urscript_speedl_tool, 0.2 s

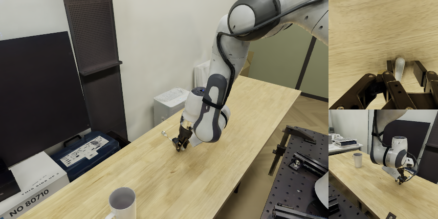R 83 692 789, -16 97 19, -80 -1 -60, 34. Camera 707, 0 52 85, 100 0 0

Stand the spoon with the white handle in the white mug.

speedl(in_tool([0.002, 0.003, 0.000, 0.00, 0.00, 0.00]), a=5)
rq_move(151)
